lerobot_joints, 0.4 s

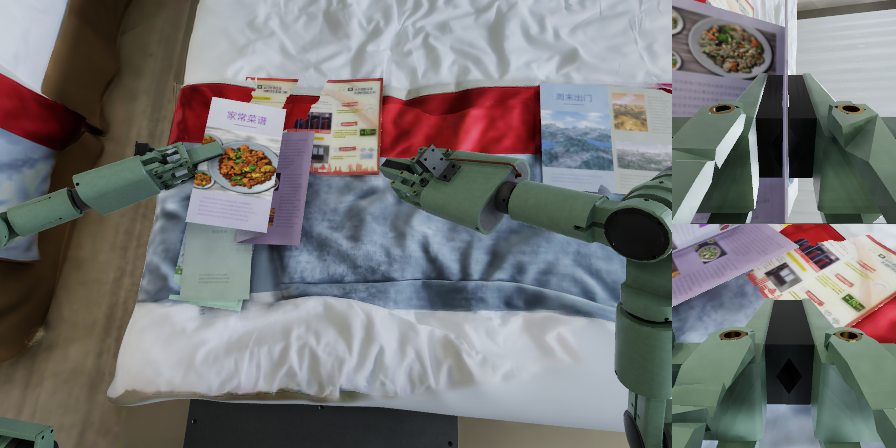R joints 130 -83 -87 -93 45 87 -26, 562 -106 147, 44 63 -65, 82 -58 -1, 0. L joints 65 94 -102 -85 -69 60 -22, 587 184 125, 49 -85 -17, -1 -19 98, 2. Camera 302 -70 734, 27 7 -96, 7 -100 -6
{"right_j1.pos": 130.3, "right_j2.pos": -82.5, "right_j3.pos": -87.0, "right_j4.pos": -92.5, "right_j5.pos": 45.4, "right_j6.pos": 86.7, "right_j7.pos": -25.7, "right_grip.pos": 0, "left_j1.pos": 64.8, "left_j2.pos": 94.0, "left_j3.pos": -101.8, "left_j4.pos": -85.3, "left_j5.pos": -69.3, "left_j6.pos": 60.4, "left_j7.pos": -21.9, "left_grip.pos": 3}

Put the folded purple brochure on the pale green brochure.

{"right_j1.pos": 130.3, "right_j2.pos": -82.9, "right_j3.pos": -87.3, "right_j4.pos": -92.8, "right_j5.pos": 45.0, "right_j6.pos": 86.5, "right_j7.pos": -25.3, "right_grip.pos": 0, "left_j1.pos": 78.8, "left_j2.pos": 100.7, "left_j3.pos": -115.6, "left_j4.pos": -101.0, "left_j5.pos": -71.2, "left_j6.pos": 71.1, "left_j7.pos": -17.8, "left_grip.pos": 0}
